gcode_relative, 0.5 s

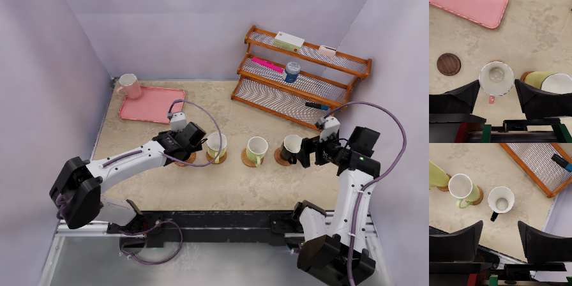R 226 -336 177, 71 26 -66, 34 -94 -1, 85. L 284 136 114, 70 17 -69, 24 -97 1, 85. Camera -109 11 851, 48 -1 -88, 0 -100 0

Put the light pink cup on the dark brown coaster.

T1 G91 G1 X0.0 Y0.0 Z0.0 A0.0 B0.0 C0.0 S85.8
T2 G91 G1 X32.3 Y35.2 Z31.3 A0.9 B-1.2 C-3.9 S85.8
